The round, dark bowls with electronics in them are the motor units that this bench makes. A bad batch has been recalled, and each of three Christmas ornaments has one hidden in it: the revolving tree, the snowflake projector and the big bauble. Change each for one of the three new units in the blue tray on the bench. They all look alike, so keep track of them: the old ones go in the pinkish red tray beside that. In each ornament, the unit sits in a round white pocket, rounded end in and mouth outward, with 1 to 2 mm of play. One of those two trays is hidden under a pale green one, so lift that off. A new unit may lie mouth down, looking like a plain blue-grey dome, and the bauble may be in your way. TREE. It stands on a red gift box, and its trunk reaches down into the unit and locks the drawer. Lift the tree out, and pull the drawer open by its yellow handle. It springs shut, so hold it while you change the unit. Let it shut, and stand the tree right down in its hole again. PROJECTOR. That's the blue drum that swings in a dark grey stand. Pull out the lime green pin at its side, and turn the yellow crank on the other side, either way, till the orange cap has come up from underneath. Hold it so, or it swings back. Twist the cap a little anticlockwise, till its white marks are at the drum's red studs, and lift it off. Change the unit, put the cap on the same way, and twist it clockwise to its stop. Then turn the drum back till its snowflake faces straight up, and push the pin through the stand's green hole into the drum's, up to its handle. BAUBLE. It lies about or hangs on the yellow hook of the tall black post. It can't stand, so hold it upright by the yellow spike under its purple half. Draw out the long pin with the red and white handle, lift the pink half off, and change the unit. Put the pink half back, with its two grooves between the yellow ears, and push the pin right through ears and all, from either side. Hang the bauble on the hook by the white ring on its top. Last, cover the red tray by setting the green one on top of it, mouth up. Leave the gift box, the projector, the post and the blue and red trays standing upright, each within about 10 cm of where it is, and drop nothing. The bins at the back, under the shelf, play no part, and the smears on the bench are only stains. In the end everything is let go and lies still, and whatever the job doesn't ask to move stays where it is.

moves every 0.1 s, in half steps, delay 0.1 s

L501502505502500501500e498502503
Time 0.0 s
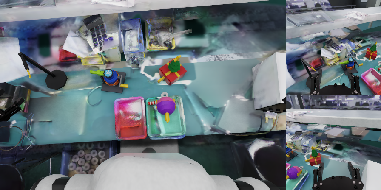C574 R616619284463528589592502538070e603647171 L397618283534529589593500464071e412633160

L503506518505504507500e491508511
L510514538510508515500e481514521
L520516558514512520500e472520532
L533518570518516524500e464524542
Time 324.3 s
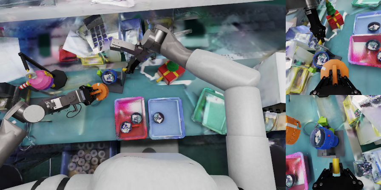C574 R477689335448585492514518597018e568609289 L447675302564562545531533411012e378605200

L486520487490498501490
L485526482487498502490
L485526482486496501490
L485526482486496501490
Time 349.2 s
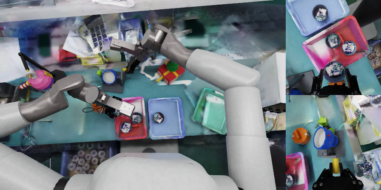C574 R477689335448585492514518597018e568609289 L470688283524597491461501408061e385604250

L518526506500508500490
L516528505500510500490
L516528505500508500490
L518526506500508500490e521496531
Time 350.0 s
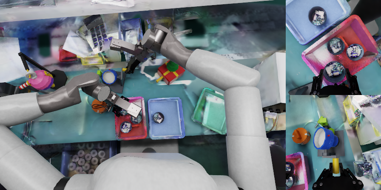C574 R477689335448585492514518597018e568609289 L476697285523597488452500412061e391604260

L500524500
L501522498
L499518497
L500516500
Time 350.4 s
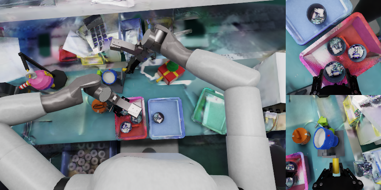C574 R477689335448585492514518597018e568609289 L476701285523597488452500413061e392606261

L500514500
L500514500
L500514500
L500514500
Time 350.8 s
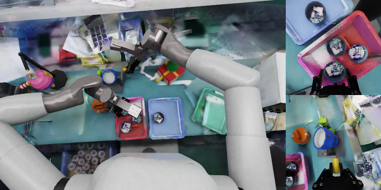C574 R477689335448585492514518597018e568609289 L476703285523597488452500413061e392607261

L500512500
L500510500
L500510500
L500510500
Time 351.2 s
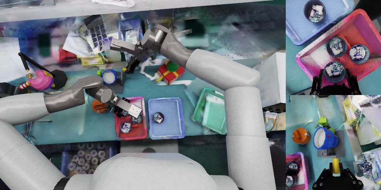C574 R477689335448585492514518597018e568609289 L476705285523597488452500413061e392608262

L500512500
L500512500
L501510498
L500510500
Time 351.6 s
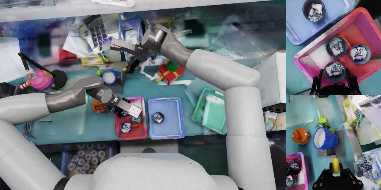C574 R477689335448585492514518597018e568609289 L476707285523597488452500413061e393608262

L500510500
L500512500
L500510500
L500506500500500500514
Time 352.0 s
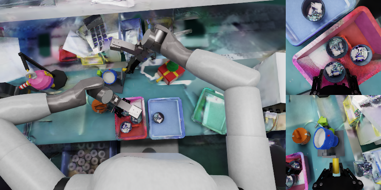C574 R477689335448585492514518597018e568609289 L476708285523597488452500413061e393609262

L500504500502500501510
L500502500502500501508
hold
hold
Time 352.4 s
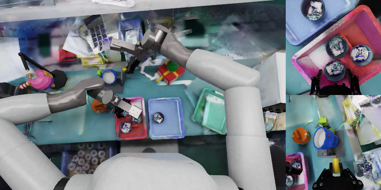C574 R477689335448585492514518597018e568609289 L476708285523597488452501413069e393609262

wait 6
L500484500
L500466500
L501454503
L500452504
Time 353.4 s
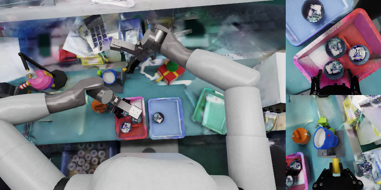C574 R477689335448585492514518597018e568609289 L476705284522597488451500413069e393607262

L510426503
L521400500
L544396500502510497500
L560404496501520494500
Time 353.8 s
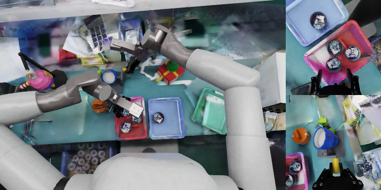C574 R477689335448585492514518597018e568609289 L479690283522597487451499413069e393602261

L575414490501526494500
L582422490500526496500e558448548
L585428489500524496500e567442548
L583428493502524497500
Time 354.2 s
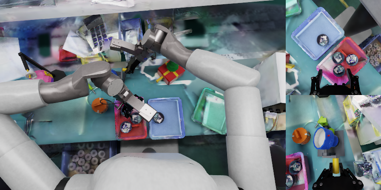C574 R477689335448585492514518597018e568609289 L494673280523595481437500422069e401595269

L549456496502514497500
L517484503
L501496503
L501496503
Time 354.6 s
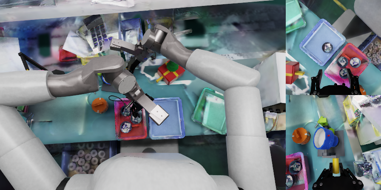C574 R477689335448585492514518597018e568609289 L502666279523595480431502428069e408589274

L501496503
L501496503
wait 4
L508520502501504503500e515508514
L531572506501510505500e550532538
L559632497500518507500e588564560
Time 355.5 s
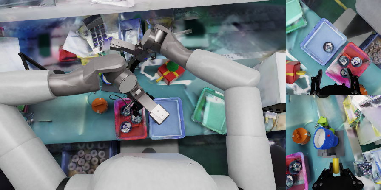C574 R477689335448585492514518597018e568609289 L504669281522596481430502429069e411591276

L574666476500524507500e609590563
L576656456500524504500e607592546
L554606455498518503500e577568526
L524548475497508501500e536532509
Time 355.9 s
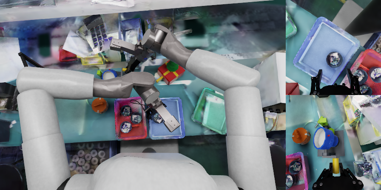C574 R477689335448585492514518597018e568609289 L518697277516597481420501440069e428605285

L507512492
L499504497
L499502497
hold
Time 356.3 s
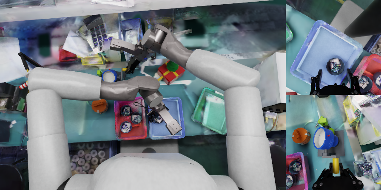C574 R477689335448585492514518597018e568609289 L520701276516597480419501442069e432608286

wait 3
L499508497
L499514497499500502500
L499516497
L501512498
L500510500
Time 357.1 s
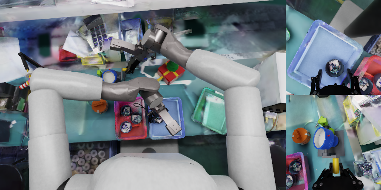C574 R477689335448585492514518597018e568609289 L519703275515597479419500442069e433609287

L500512500
L502512501
L502510501
L501508503
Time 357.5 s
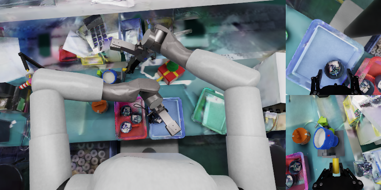C574 R477689335448585492514518597018e568609289 L519705275515597479419500442069e433610287

L500510500
L500510500
L502508501
L502508501
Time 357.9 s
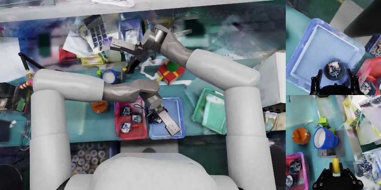C574 R477689335448585492514518597018e568609289 L519707275515597479419500442069e433611287

L502508501
L502508501
L501508503
L501510503
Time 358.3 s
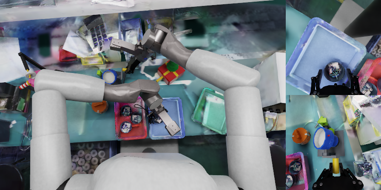C574 R477689335448585492514518597018e568609289 L519708275515597479419500442069e433612287

L502510501
L500506500
L500502500500502500460
L502500501500502500460
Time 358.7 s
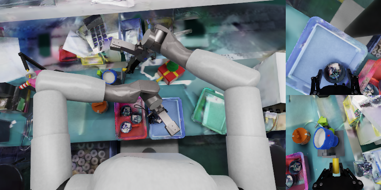C574 R477689335448585492514518597018e568609289 L519709275515597479419500442069e434613287

L501500503502500501460
L501500503502500501460
L501500503500500500460
hold
